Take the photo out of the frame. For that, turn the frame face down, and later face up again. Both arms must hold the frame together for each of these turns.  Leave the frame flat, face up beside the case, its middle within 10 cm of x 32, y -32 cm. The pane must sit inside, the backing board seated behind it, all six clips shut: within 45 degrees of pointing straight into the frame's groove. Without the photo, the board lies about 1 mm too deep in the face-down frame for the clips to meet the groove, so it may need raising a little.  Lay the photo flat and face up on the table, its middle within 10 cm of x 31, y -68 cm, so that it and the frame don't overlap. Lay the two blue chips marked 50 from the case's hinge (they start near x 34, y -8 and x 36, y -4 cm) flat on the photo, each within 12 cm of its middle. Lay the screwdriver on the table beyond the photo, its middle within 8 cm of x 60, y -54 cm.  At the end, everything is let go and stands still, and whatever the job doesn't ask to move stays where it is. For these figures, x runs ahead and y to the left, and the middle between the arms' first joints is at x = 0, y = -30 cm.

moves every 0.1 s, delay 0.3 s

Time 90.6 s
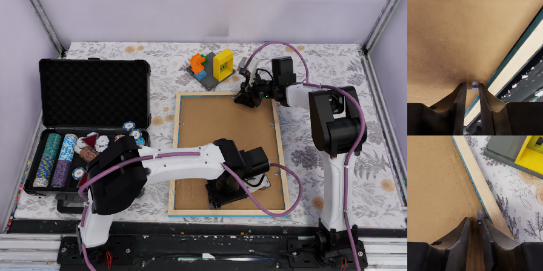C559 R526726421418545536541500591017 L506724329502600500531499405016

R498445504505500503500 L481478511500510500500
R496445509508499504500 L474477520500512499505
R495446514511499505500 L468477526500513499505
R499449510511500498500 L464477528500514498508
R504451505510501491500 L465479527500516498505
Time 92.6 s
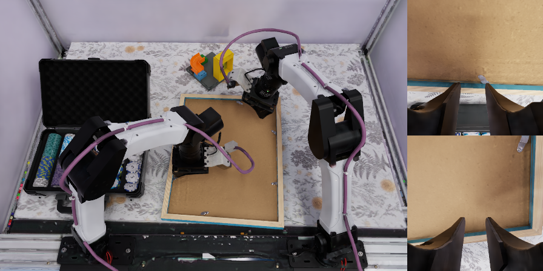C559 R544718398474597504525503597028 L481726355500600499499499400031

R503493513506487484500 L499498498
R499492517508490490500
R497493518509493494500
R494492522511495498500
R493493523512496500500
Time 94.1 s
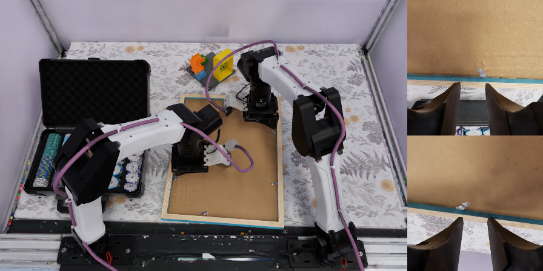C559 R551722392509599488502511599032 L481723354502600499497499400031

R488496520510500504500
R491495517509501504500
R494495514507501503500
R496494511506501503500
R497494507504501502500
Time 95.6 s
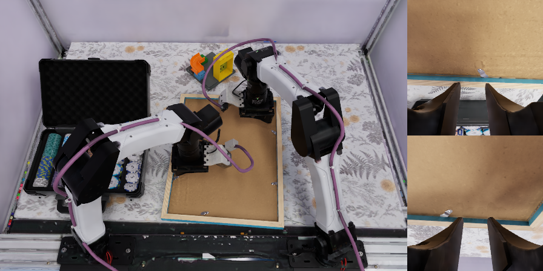C559 R548721397505600498502502600032 L481723354502600499497499400031

hold
hold
R505503489499504500500 L498506492500501500500
R508506479499508500500 L495511484500503500500
R508506479499508500500 L494511484
R508508479500509501500 L496512487
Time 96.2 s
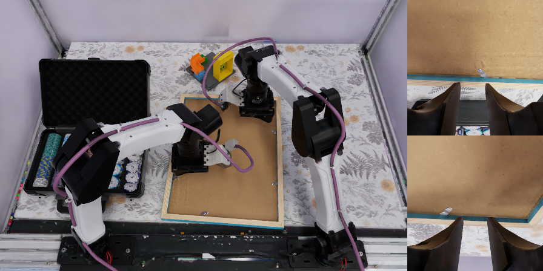C559 R548721397505600499502501600032 L481723354502600499497499400031

R506511484501510501500 L502508495502502498500
R508515481499510501500 L503509498502501497500
R506513486499508501500 L501509496
R503515493499505501500 L501509496
R501516497500503501500 L501510496
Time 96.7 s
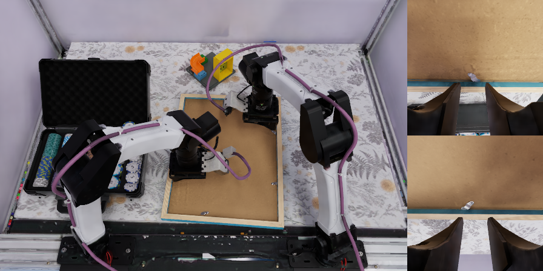C559 R551721388506600498512502599032 L479727351501600498496498400031

R501519498 L501510496
R502519497 L501510495
R502518497 L500509495
R502518498 L500508495
R502519497 L499507494
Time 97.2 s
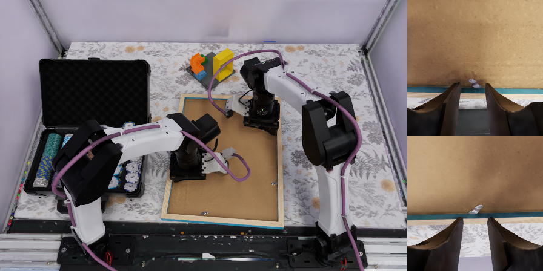C559 R551723387505600499515501599032 L480729352502600499496499400031

R502517497 L499507494
R502515496 L498507494
R502513496497501500500 L498507494
R502513495497501500500 L499506494
R503513495497501500500 L499506494
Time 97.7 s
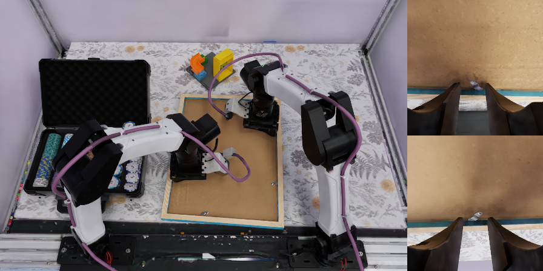C559 R551725387505600500516499599032 L480729352503600500496500400031

R503513495497501500500 L499506494
R502512496497501500500 L499506494
R502509497 L499506494
R502507499 L499506494
R502507499 L498506494
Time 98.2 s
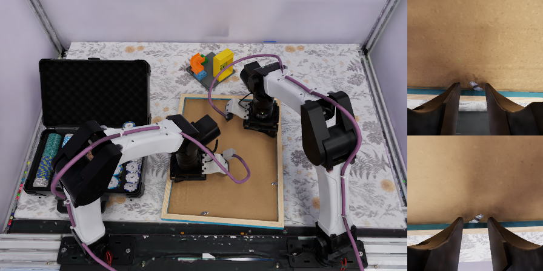C559 R551726387505600499516500599032 L480729352503600501495501400031

R502507499 L498506494
R501507499 L499506494
R501507498 L499506494
R501506498 L499506494
R501506499 L499506494
R501506498 L499506494
R501506498 L499506494
R501506498 L498506494
R501506498 L498506494
R501506498 L498506494
R501505498 L498506494
R501506498 L498506494
R501505498 L498506494
R501505498 L498506494
R502502499499507499496 L498502496497493501496
R502499500499514499500 L498499497497486501500
R502499501499519499491 L498499498496479501491
R502499500499522499494 L499499500496475501494
R502499499499524499492 L500500502496472500492
R502498500500525499495 L500502504497471500495
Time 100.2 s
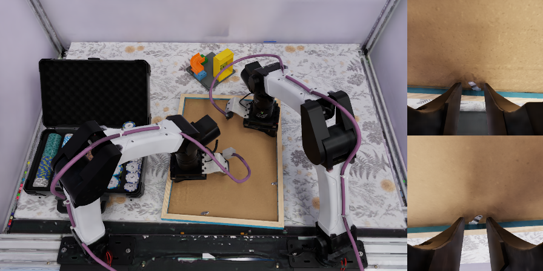C559 R552727388505600500525499597027 L480729351503600501502501400026

R503497501500525499493 L500502506497471500493
R503497502500525498500 L500502507497471500495
R504498502500525498494 L500503507497471500493
R504498502500525498500 L499504507497471500500
R504500500499518499485 L499505506498478500486
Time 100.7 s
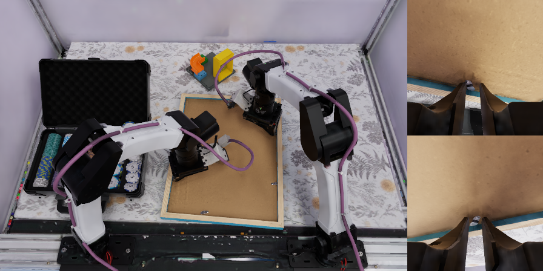C559 R552727388504600499550499586016 L479728351502600500531499405015

R503501499499511498487 L500506505498485500488
R503501499499506498493 L500506503498491500493
R503501500499504498494 L500506503498494500493
R504500500499510498493 L500505503498488500493
R504500500499516498493 L500505504498482500493
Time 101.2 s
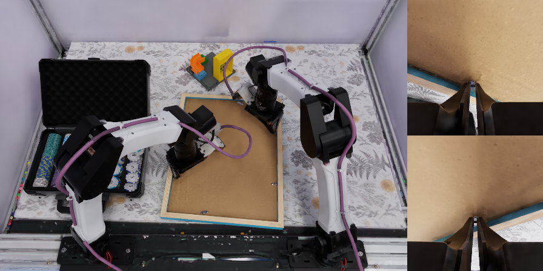C559 R552727389503600498566499575007 L479728352502600499550498413007

R504500500500522498493 L499505504498477500493
R505500500500525498493 L499505505497474500493
R505500500500526498493 L499505505497473500493
R505500501500526498493 L499505505497472500493
R505500501500526498493 L499505504497472500493
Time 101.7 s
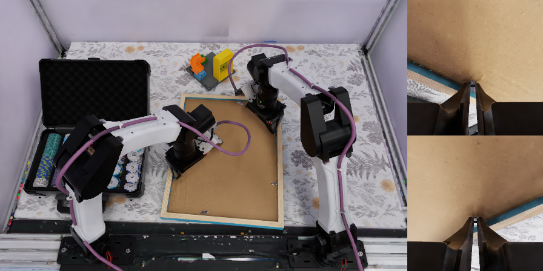C559 R552727389503600498578499562007 L479729352502600500562498422007

R505500501500526498493 L498505504497473500493
R505500501500526498493 L498505504497473500493
R505500501500526498493 L498505504497473500493
R504500501500519498493 L498505504498479500493
R504500501500512497493 L498505503498486500493
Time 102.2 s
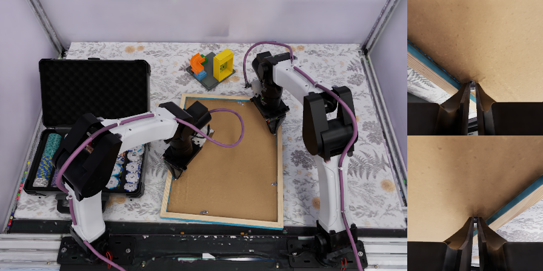C559 R553727389502600498592499538007 L479729353503600499581497441007

R503500501500507497493 L499505503498492500493
R503500501499504497493 L499505503499495500493
R503500501499502497493 L499505503499496500493
R503500501 L499505503499496500493
R503500501 L499505503499497500493
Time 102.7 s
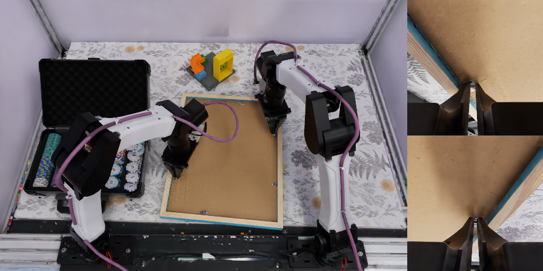C559 R553727389502600498598499520007 L478729353503600499590497456007

R503500501 L499505503
R503500501 L499505503
R503500501 L499504503
R503500501 L499504503
R503500501 L499504503
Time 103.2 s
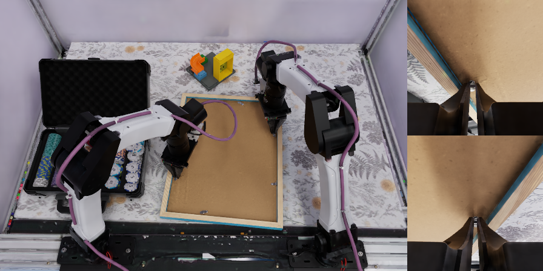C559 R553727389502600497598498519007 L478729353503600498591496459007

R503500501 L499504503
R503500501 L499504503
R503500501 L499504503
R503500501 L499504503
R503500501 L499504503
R502499501500499498514 L500502503500500501514
R502497501500499498510 L501501503500500501509
R502497501500499498509 L501501503500500501507
R504498502501499496500 L500500502
R504487502501499496500 L500488502
R504475502501499496500 L500476503
R504466502501499496500 L500467502
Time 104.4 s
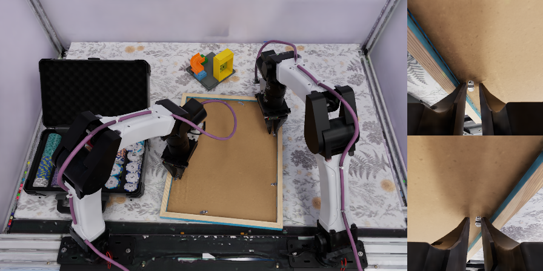C559 R553727389501600497598500518017 L478729353504600497592495460016

R504457503502499496500 L499461502
R504461502503499497500 L497468498
R504469499502498497500 L495475496
R502476487501491497500 L496478505501509501500
R499476479501483497500 L499478516503517500500
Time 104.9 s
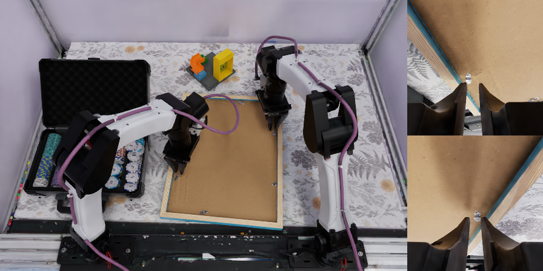C559 R553722391501600497598499518017 L480724355504600497592495460016

R497476472502476498500 L501478526504525499500
R495470471505471499500 L499483529503529500500
R490465475508468501500 L496487527501532501506
R489465479510467502500 L495488526501533502506
R490470479509467502507 L495487526501534502507
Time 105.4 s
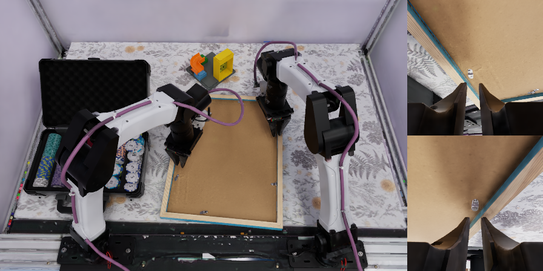C559 R555723381504599487595500530017 L482720361505600499585495447016

R492475478508468501507 L495487526502534502500
R492477478507468501507 L495488527502534502505
R491477479507468502500 L495489527502534502500
R491477479508467502500 L495489528502534502506
R491478478508467502500 L495489528502534502500
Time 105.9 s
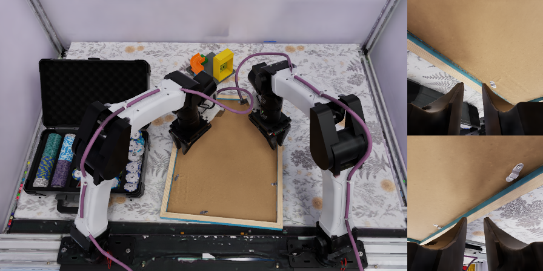C559 R552720369505599489580502560024 L483719372505600498562496421024

R491479478507468502505 L495489528501534502506
R491479478507468503505 L496488528501534502500
R491481479507468503506 L496489527501534502505
R492483477506468503500 L495489526501534502500
R491486479506469503500 L495492523501533502500
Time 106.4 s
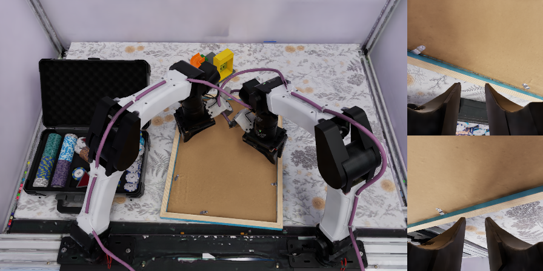C559 R549719358506599491555504583029 L485720383504600499531498405032

R491489482506471503500 L495494521501531502500
R492490488506476503500 L494495516501526502500
R492491492506481503500 L495496512500520502500
R493491496506486503500 L495496510501515501500
R493491497506489503500 L496495510501511501500
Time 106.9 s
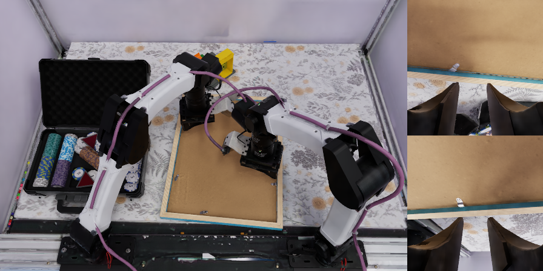C559 R547721348508599491527506596032 L486721393504600499498499400034

R493491497506491503500 L496495509501510501500
R493490497507491503500 L497495509501508501500
R493490497507492503500 L497495509501508501500
R493490497506492503500 L497494508501507501500
R493488499506493503500 L497492506501506501500
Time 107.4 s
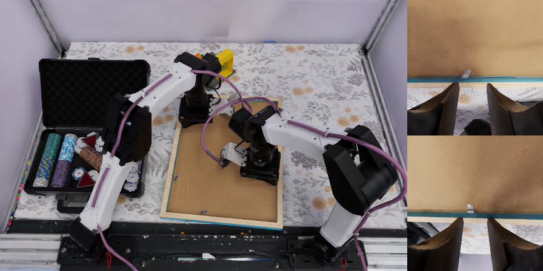C559 R547723345508599492519507598032 L486724396503600498487499401034

R493486501506494503500 L496490504501505501500
R494485503506494503500 L496489502501504501500
R494484503506494503500 L496488501501504501500
R495484503506495503500 L496488501501504501500
R495484503506495503500 L496488501501504501500
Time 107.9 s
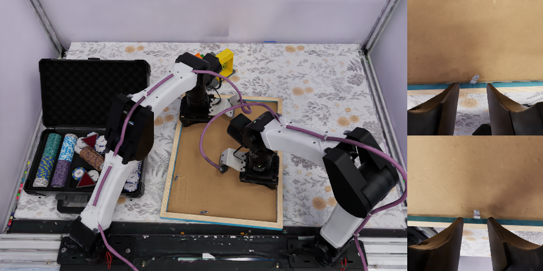C559 R546725343508599492516506598032 L486726398503600498484499401034

R496486502505495502500 L496489501501503501500
R498490502503497501500 L497490500
R500496501 L498493500
R501498501 L499494500
L500495500
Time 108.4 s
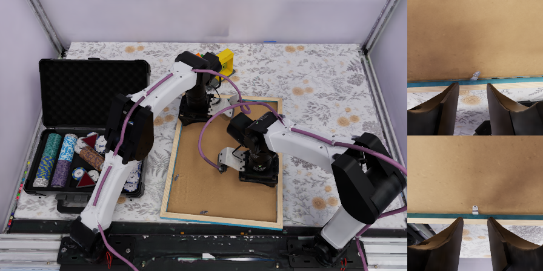C559 R545721344505600498512501599032 L486725398502600498481499402034

L501495501
L501495501
R499499502 L501495501
R499499502 L501495501
L501495501
